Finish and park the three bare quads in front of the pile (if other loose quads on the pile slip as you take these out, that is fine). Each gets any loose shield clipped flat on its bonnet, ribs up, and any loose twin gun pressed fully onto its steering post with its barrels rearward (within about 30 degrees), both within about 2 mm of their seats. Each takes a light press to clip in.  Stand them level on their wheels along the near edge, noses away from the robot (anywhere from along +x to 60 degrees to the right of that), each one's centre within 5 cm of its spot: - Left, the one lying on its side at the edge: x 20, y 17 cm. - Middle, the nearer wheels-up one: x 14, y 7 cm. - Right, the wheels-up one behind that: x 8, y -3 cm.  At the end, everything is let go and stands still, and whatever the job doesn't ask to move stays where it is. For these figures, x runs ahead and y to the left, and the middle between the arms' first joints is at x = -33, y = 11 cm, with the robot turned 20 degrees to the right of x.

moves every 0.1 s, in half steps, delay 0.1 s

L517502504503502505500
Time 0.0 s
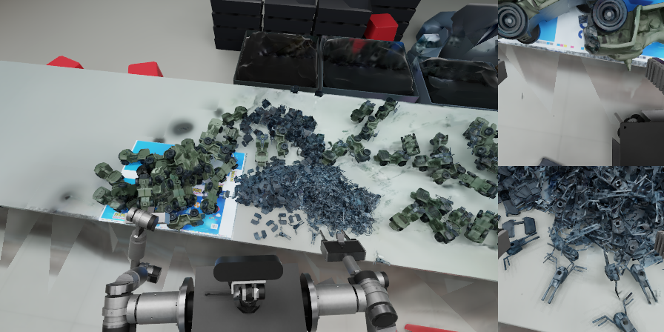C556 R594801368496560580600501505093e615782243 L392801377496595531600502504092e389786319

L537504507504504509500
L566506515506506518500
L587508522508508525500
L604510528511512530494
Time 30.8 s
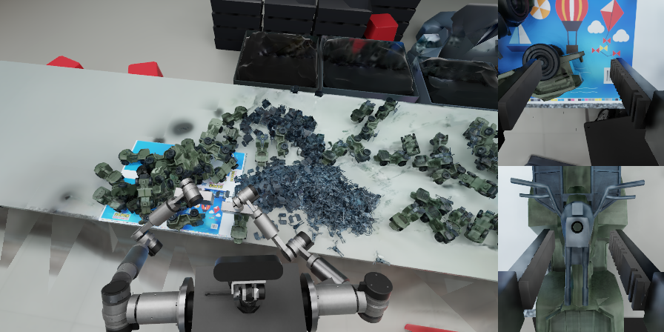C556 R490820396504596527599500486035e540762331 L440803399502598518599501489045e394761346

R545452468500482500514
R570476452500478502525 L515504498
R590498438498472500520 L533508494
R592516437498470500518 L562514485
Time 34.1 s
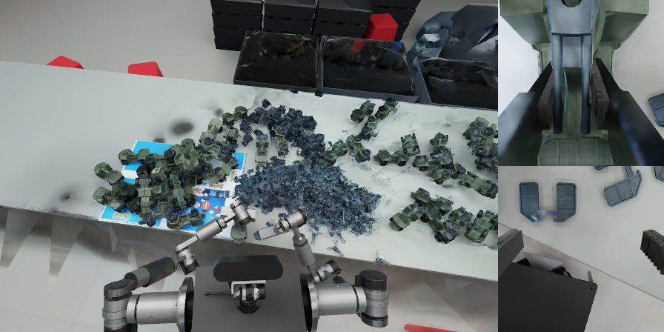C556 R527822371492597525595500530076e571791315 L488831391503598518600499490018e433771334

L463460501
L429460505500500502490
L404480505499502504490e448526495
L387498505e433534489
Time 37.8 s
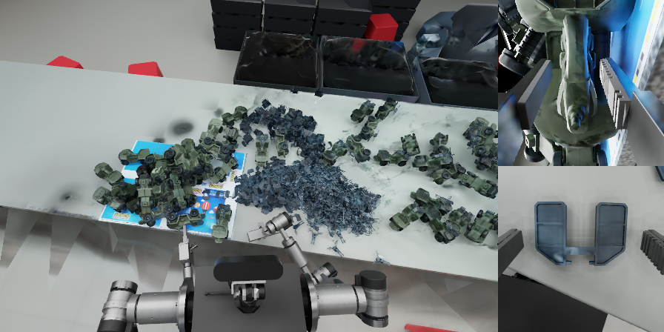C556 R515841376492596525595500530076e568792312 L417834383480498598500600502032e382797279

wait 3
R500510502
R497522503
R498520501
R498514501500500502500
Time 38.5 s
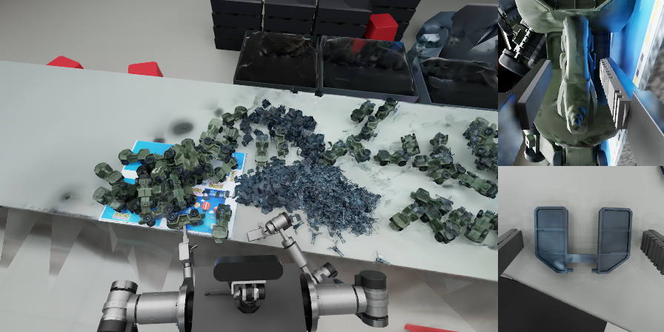C556 R515843377492596526595500530076e568792311 L418834383481498598500600502032e382797279

R500506500
hold
hold
hold
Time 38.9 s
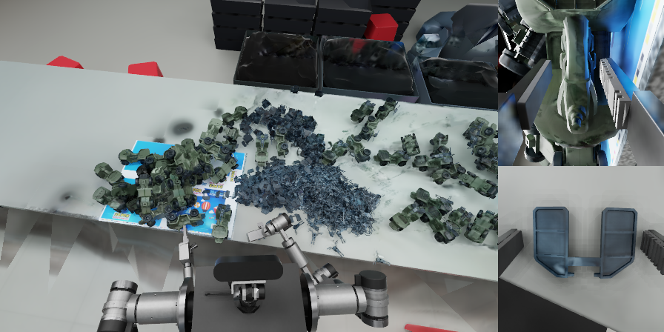C556 R514844377491596526595501531076e568792311 L418834383481498598500600502032e382797280

L495500519
L491500537498498500500
L493498535
L496500526e516504485
R500502500 L499500512e517506473
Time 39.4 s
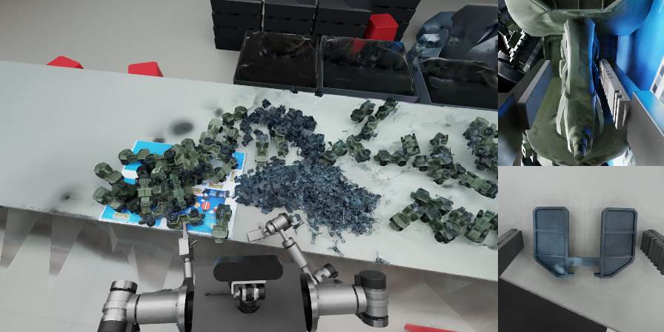C556 R514844377491596526595501531076e568792311 L416834389480499598500600501032e382797282

R500504500
R500502500500500500460 L500500500498500500468
R500502500500500500460 L500500500498500500468
R499502498498500500460 L500502500500500500479
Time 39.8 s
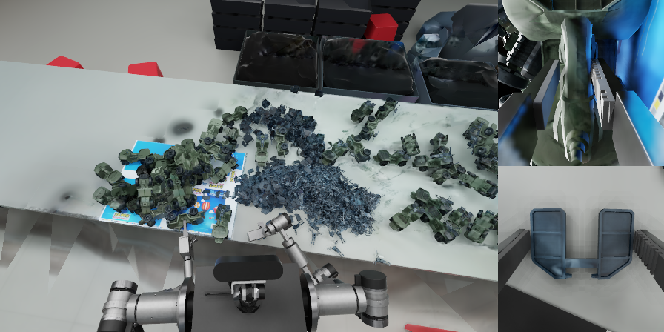C556 R515844377491596526595500530065e568792311 L417834390480500598500600500020e384797279

R499500498498500500460 L498500500500500500483
R499500498500500500460 L500498500500500500483
R500500500500500500460 L500500500500500502483
R500480500 L498492483
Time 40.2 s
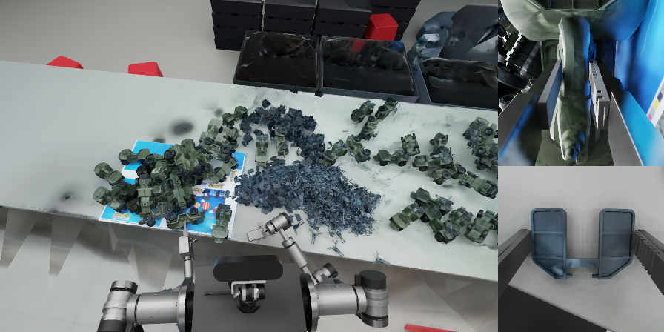C556 R514844377491596526595500530063e568792311 L417834390480500598500600500018e384797278

R500460500 L499482465
R526442521500512500490 L497452464
R547426543500524500490 L497426470
R567428560500532498490 L504404484498502501490e473486450
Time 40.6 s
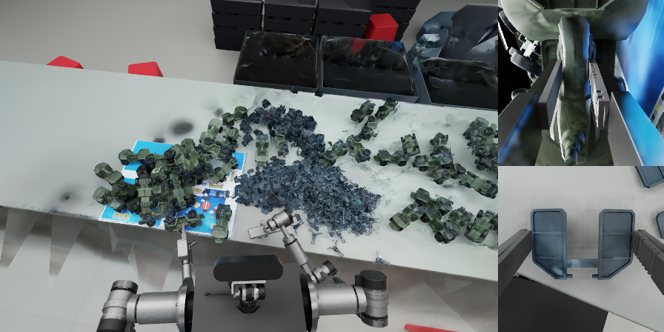C556 R518836378493597524597500525063e567790315 L416827384480500598499600500018e380796273

R581432570500536500490 L511384497493506502490e474486454
R580438568500536500490 L543400501479524517490
R578440567502536499490 L573414506466538531490
R556458549502526500490 L587444505458546537490
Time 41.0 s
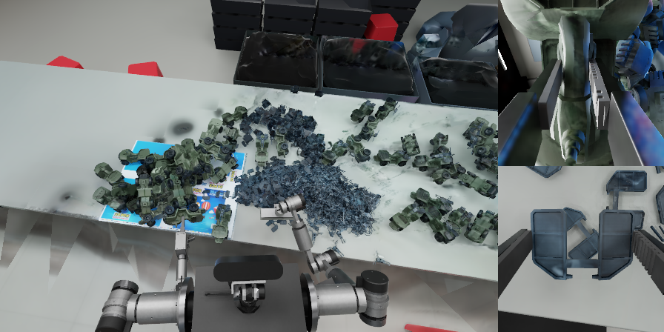C556 R535821393501597526600500498063e569785326 L422804384490509599487599489018e374793267

R537470532500516500490 L597456506453552538490e514512553
R517486515500508500490 L603464507451554539490e547524607
R503496503 L613464508448558545490e580520675
L625468504445564546490e608496727
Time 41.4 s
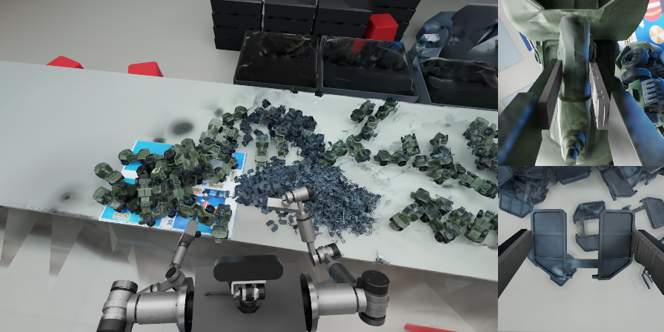C556 R541816399503596526599500488063e570782332 L440797385514542589453583468018e377793282

L617468509452562544490e622456731
L605480508455554540490
L599490508455552540490
L596508505452552542490
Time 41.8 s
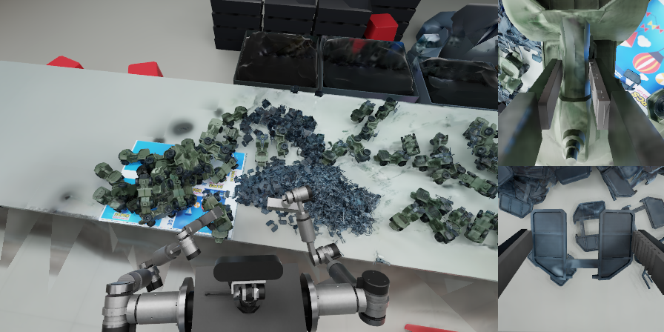C556 R541816399503596526599500487063e570782332 L466794386526582550414543473018e404781326

L597510508455552540490e621390594
L596520505455550540490e623388568
L589530506457548539490
L565560506468534529490
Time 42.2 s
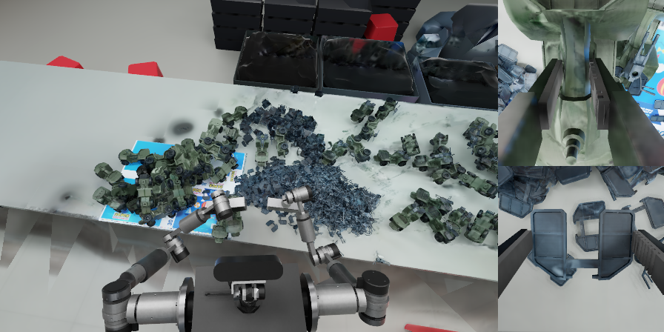C556 R541816399503596526599500487063e570782332 L483800388511598516401511497018e425762343

L550574504479524519490
L525590500487514511490
L510592500
L500586498
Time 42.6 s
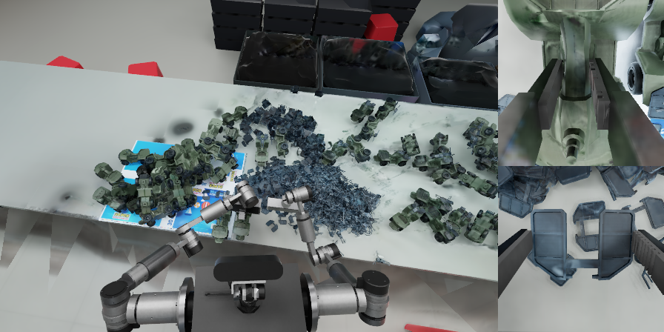C556 R541816399503596526599500487063e570782332 L492816389501600501401500512018e439750345

L500576498
L500552498e511524482
L500532500e510518484
L498516500
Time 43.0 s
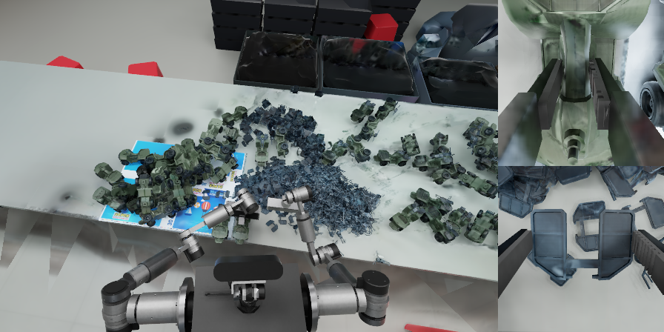C556 R541816399503596526599500487063e570782332 L492830389500600501401500512018e440755342

L500504498
hold
hold
hold
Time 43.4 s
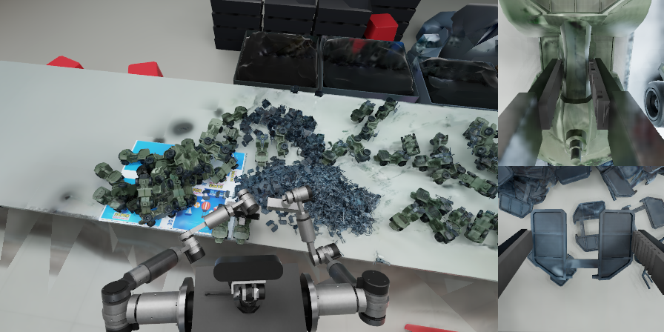C556 R541816399503596526599500487063e570782332 L492830389500600501401500513018e441755341

hold
L498500500500500500527
L498500500500500500527
L500482500500500500521
L500464500500500500508
L486444505
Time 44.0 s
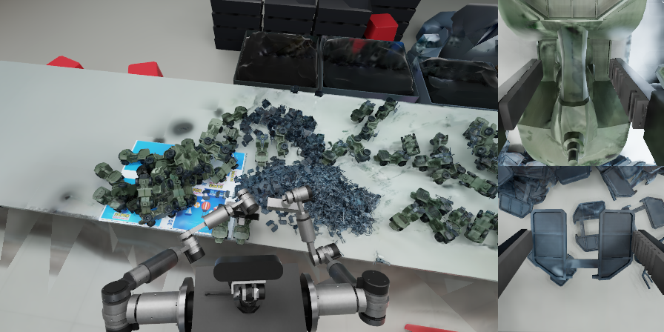C556 R541816399503596526599500487063e570782332 L492829389500600500401500513044e440755342

L471428507502498499500
L433444512506498500500
L402460519511500499500
R485500502 L387470521510500500500
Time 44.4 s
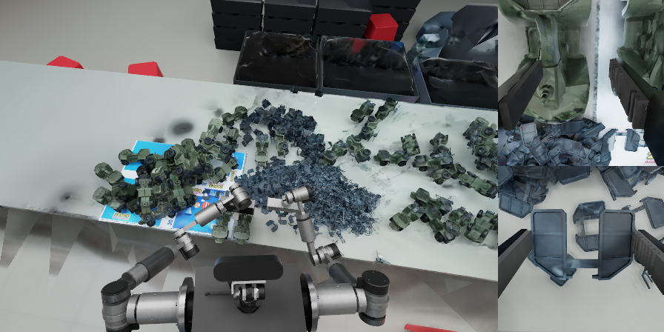C556 R541816399503596526599500487063e569781332 L480815391501600505401501512044e429758344

R468500504 L387470523510500500500
R438502507 L387470523511498499500
R417500512 L389470522509498498500
R398498513 L394472521508500500500
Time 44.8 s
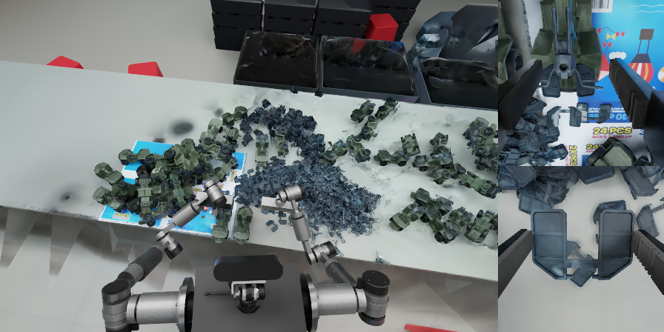C556 R530817400503597526599500486063e562777334 L456808396502599513401501512044e411763345

R391500514 L405474517508500500500
R389498515 L429480513506498500500
R389498515 L452488509
R402500513 L476494504
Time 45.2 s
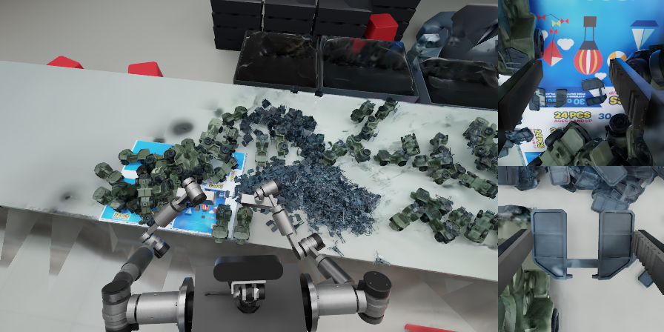C556 R509817403503597526599500486063e551768336 L441804399502599517401501511044e400764344

R417502512 L494498500
R451516506
R481526501
R496520499
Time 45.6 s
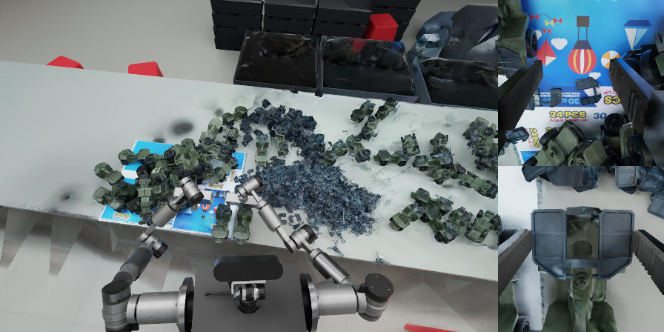C556 R495819406503596527599500487063e542757338 L439804399502599517401501511044e398764344

R498504500
hold
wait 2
R501512502502502500490
R503522505504502501490
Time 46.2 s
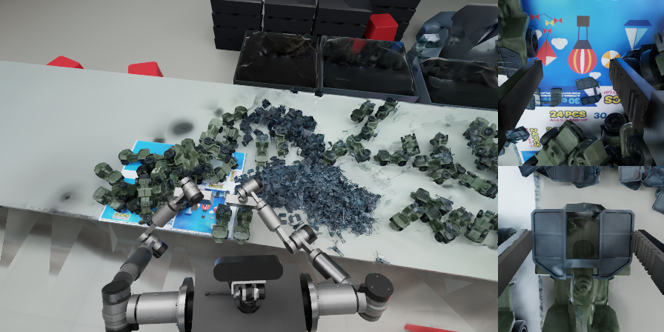C556 R494821405503596526599501487063e542757338 L439804399502599517401501511044e398764344

R503522503
R502522500
R500520500
R500516500
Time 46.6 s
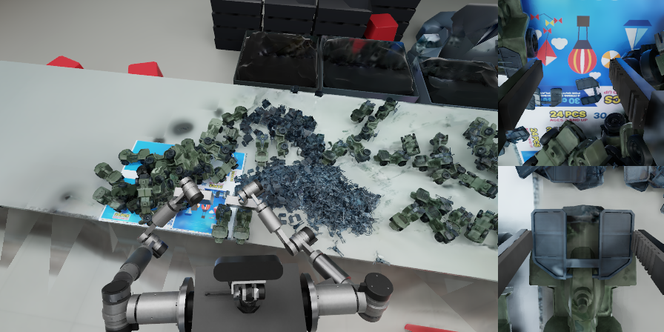C556 R494825406502596528599502486063e543759337 L439804399502599517401501511044e398764344

R500510498
hold
hold
hold
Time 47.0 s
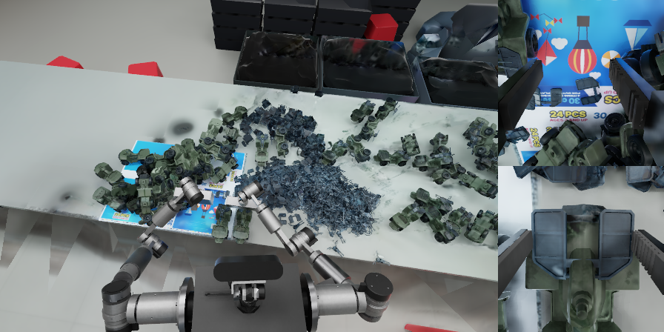C556 R494826406502596528599502486063e543760336 L439804399502599517401501511044e398764344

R502500500500500498514
R502498500500500498510
R500480498498500500507
R500462500
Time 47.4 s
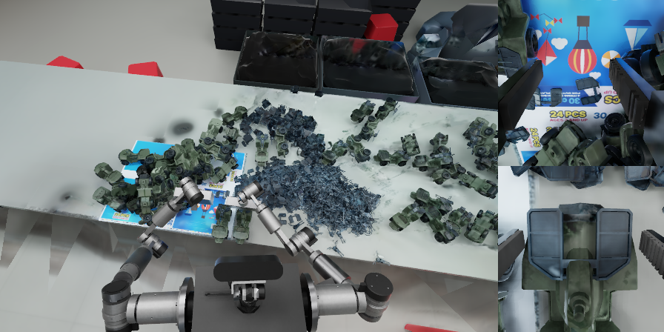C556 R495827406504596527599500486074e543760336 L439804399502599517401501511044e398764344

R535462490500504500491
R573466479500506500491
R602488470500508500483
R618506466498510500486
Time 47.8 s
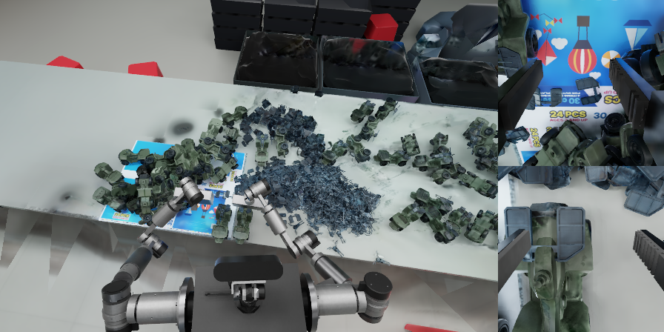C556 R508818402504596528598501482059e550768334 L439804399502599517401501511044e398764344

R623514461498510500484
R619512462500508500488
R618514457498508500488e560558457
R616514457498510500492e558550457
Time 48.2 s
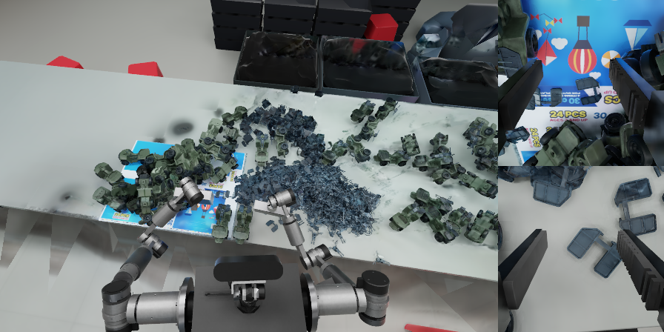C556 R531820395506596527597500477043e562782327 L439804399502599517401501511044e398764344

R615516451498510500493
R616518449500508500500
R613520446500508500500
R613520446499508498500
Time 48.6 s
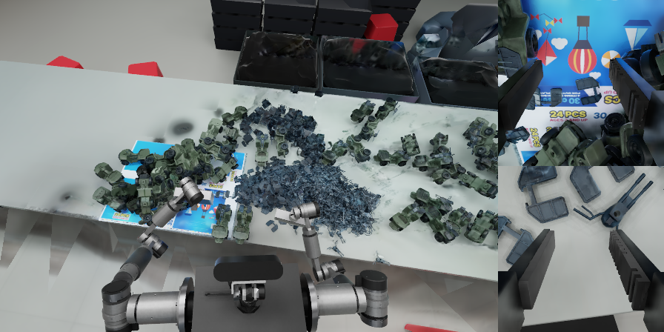C556 R555824385508596526596500471035e576791318 L439804399502599517401501511044e398764344

R611520443498508500500
R611522443498508500500
R585538464
R562556483
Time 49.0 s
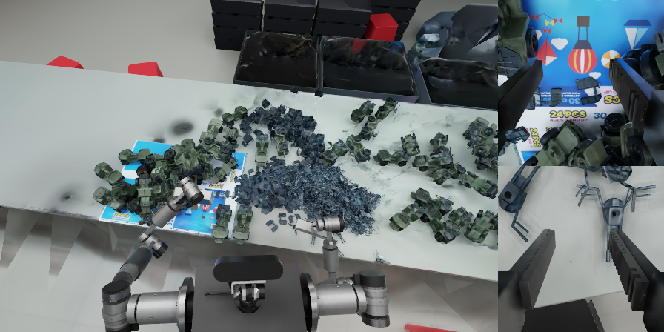C556 R578828374509596525594500466035e590797306 L439804399502599517401501511044e398764344

R532554496
R513548505
R503526505
R500506500
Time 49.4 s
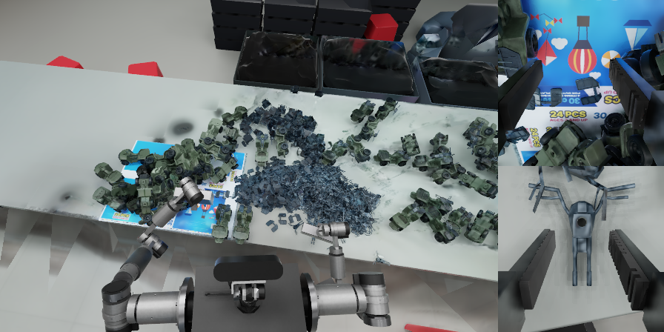C556 R584838373510596525594499466035e595798298 L439804399502599517401501511044e398764344

hold
hold
R501514504500502502495
R501528511500500502495
R502526509500498502495
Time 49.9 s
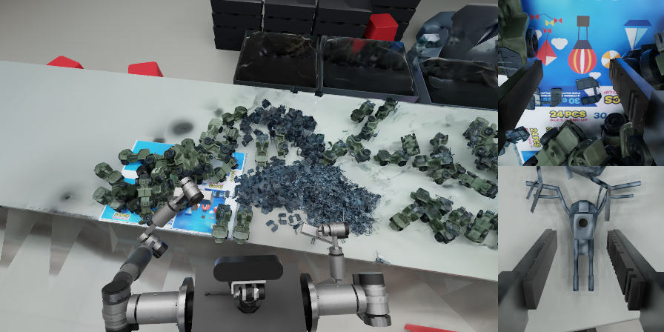C556 R584841375509596525594500466031e595798297 L439804399502599517401501511044e398764344

R500518506
R501508502
hold
R500500500500500500472
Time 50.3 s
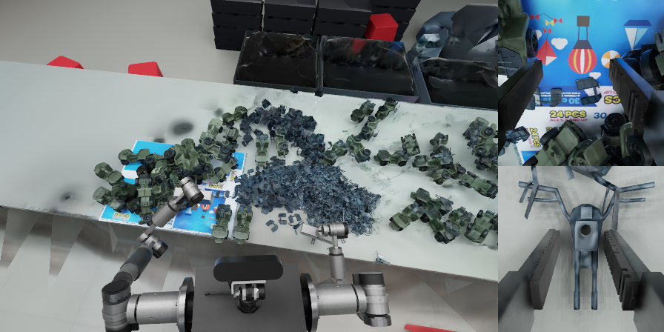C556 R584844375508597525594501466028e596798296 L439804399502599517401501511044e398764344

R498500500500500500472
R500500500500500500483
R500500500500500500483
R500500500498500500483
R498480501
